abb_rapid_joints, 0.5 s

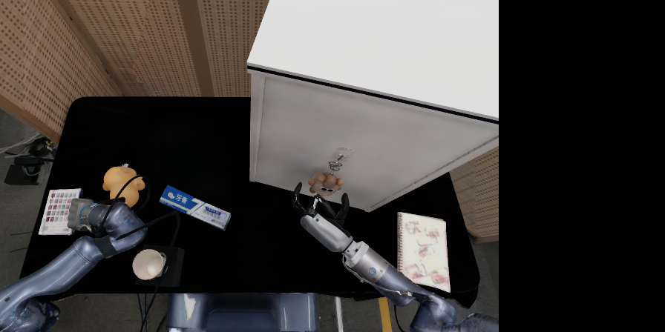R joints 27 -70 8 -100 -109 61 -104, 402 -213 274, 87 -25 -43, 27 96 0, 96, tips -12 78 136, -17 158 142, -21 85 84, -35 80 71, -51 87 61. L joints -39 -106 -65 -77 -7 104 43, 416 375 108, 46 -28 -84, 0 95 -31, 95, tips -18 81 135, -13 161 136, 6 84 83, 22 84 71, 39 90 64. Camera 218 -34 886, 38 -1 -93, 0 -100 1
T_ROB_R: MoveAbsJ [27.0,-70.0,7.9,-100.0,-108.8,61.0,-103.7], vmax, fine, tool0;
T_ROB_R: g_MoveTo 96.0;
T_ROB_R: Set_thumb [-11.9,78.3,135.6];
T_ROB_R: Set_index [-16.9,158.2,141.8];
T_ROB_R: Set_middle [-20.6,84.9,83.8];
T_ROB_R: Set_ring [-34.8,80.3,71.3];
T_ROB_R: Set_little [-51.0,87.5,60.7];
T_ROB_L: MoveAbsJ [-38.9,-106.2,-65.5,-76.9,-7.1,104.5,42.7], vmax, fine, tool0;
T_ROB_L: g_MoveTo 95.0;
T_ROB_L: Set_thumb [-17.9,80.6,134.6];
T_ROB_L: Set_index [-13.1,160.9,136.0];
T_ROB_L: Set_middle [6.2,84.1,83.3];
T_ROB_L: Set_ring [22.4,84.0,70.8];
T_ROB_L: Set_little [39.4,90.0,63.7];

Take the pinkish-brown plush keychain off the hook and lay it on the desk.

T_ROB_R: MoveAbsJ [28.8,-71.6,8.1,-94.9,-109.0,61.6,-100.1], vmax, fine, tool0;
